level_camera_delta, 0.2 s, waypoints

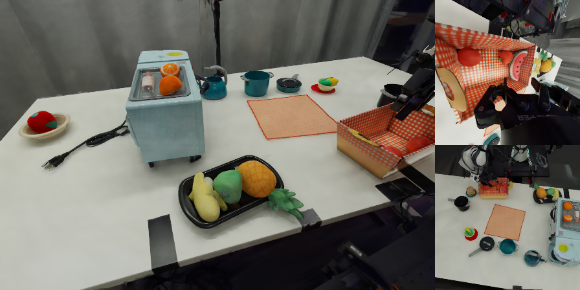R 467 303 492, -57 78 -23, -70 -62 -36, 70. Camera 437, -2 63 78, 100 3 0

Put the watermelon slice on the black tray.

R493508496500501500499
